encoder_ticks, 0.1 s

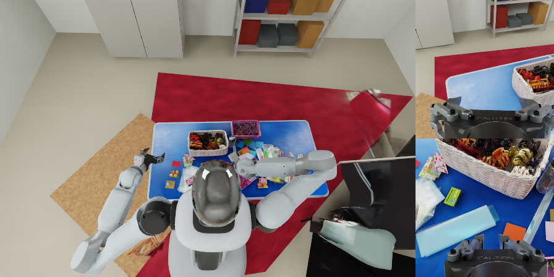R joints 22 37 -93 122 104 -21 41, 359 -114 108, 32 21 -92, 55 -84 0, 27. L joints 102 -39 -54 -126 -51 32 2, 417 316 242, 77 -24 -59, -30 -95 -1, 101. Camera -117 35 1432, 46 -2 -89, 0 -100 2
2293,2472,993,3430,3237,1807,2509,27,3205,1606,1437,609,1467,2415,2072,101

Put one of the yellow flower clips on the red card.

2290,2427,993,3429,3264,1829,2526,27,3205,1606,1437,609,1467,2415,2072,101
